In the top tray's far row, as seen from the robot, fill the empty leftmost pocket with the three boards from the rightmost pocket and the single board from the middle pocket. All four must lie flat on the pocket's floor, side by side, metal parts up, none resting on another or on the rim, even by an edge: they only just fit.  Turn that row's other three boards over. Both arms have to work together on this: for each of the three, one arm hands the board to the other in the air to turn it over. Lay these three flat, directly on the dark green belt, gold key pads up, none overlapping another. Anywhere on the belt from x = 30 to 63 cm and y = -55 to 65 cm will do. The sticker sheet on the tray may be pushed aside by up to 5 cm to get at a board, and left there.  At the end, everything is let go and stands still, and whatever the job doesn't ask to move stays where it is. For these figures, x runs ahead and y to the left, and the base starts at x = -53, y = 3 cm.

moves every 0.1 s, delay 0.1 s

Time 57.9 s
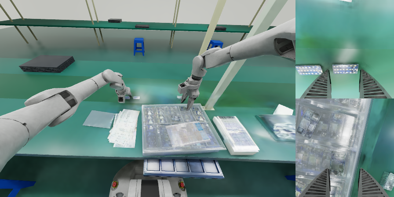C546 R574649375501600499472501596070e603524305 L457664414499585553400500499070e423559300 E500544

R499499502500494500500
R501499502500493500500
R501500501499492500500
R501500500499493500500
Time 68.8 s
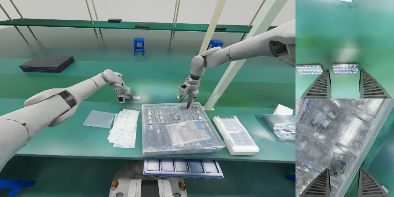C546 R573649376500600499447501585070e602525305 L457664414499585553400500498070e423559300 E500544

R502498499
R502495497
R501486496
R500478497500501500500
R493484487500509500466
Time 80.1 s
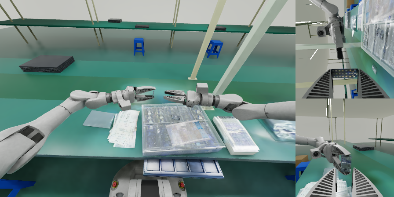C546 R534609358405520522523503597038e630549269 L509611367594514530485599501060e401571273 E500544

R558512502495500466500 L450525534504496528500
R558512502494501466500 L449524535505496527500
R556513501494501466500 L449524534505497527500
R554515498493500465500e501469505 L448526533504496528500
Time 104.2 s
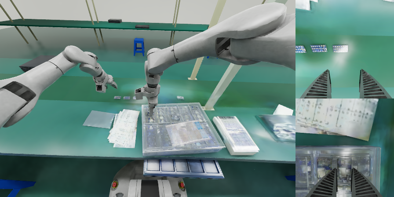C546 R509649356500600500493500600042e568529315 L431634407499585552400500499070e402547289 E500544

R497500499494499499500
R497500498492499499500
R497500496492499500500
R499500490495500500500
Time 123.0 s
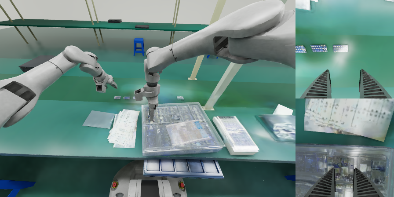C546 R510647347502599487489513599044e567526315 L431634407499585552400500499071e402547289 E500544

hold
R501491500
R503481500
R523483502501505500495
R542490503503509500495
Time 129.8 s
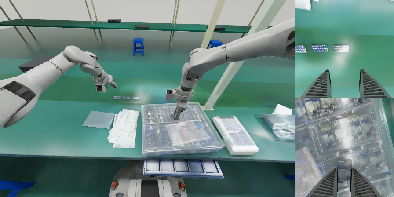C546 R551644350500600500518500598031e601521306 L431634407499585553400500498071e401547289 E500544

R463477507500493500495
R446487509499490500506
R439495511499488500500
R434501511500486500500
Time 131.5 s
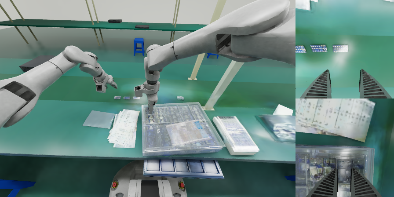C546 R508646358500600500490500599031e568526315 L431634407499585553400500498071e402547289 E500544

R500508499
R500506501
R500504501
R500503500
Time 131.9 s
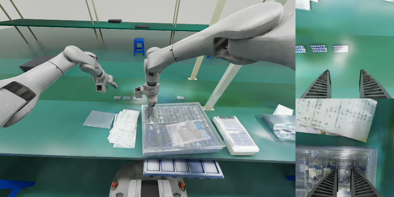C546 R508648358500600499489501599031e567528315 L431634407499585553400500498071e402547289 E500544

hold
hold
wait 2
R500501500500501500514
R500501500500501500508
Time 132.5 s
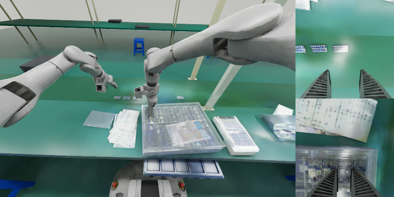C546 R508648358500600500489500599033e567528315 L431634407499585553400500498071e402547289 E500544

R500493500500501500506
R501485498
R503472497499500500540
R505463496499500500540
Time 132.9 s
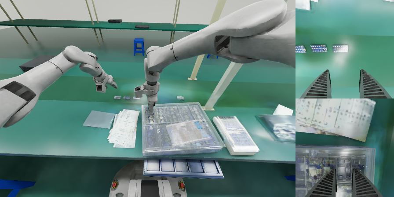C546 R509644358500600500489500599055e569524314 L431634407499585553400500498071e402547289 E500544

R509460494500501500540
R512461492500501500527
R511470494500501500516
R507477496500501500505
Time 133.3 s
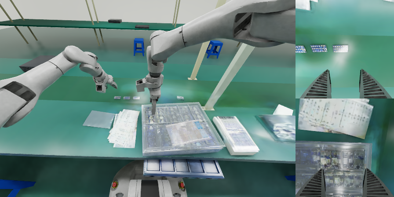C546 R513630355500600500490500599099e573515313 L431634407499585553400500498071e402547289 E500544

R503488496
R501494498
R500498498
R500498498
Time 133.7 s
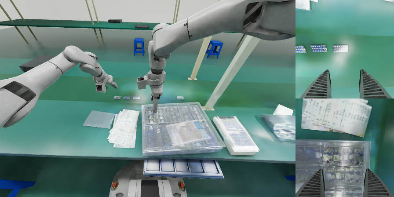C546 R513628355500600500490500599099e575513313 L431634407499585553400500498071e402547289 E500544

R500498498
R499498498
R499498499
hold
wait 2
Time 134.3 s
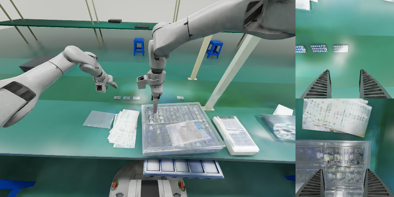C546 R513627354500600500490500600099e575512313 L431634407499585553400500498071e402547289 E500544

hold
hold
hold
hold
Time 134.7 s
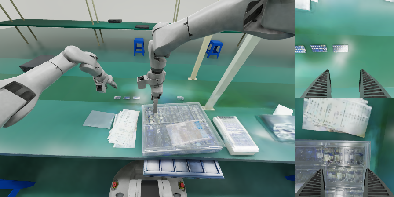C546 R513627354500600500490500600099e575512313 L431634407499585553400500498071e402547289 E500544

hold
hold
hold
hold
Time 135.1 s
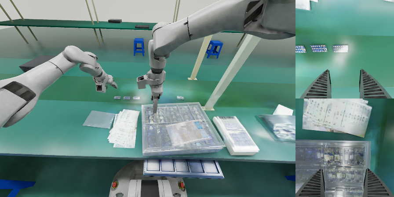C546 R513627354500600500490500600099e575512313 L431634407499585553400500498071e402547289 E500544

hold
hold
hold
hold
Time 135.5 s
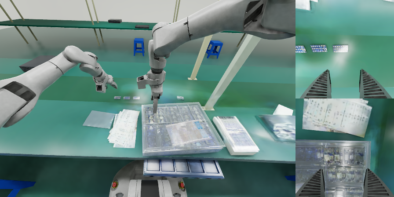C546 R513627354500600500490500600099e575512313 L431634407499585553400500498071e402547289 E500544

done
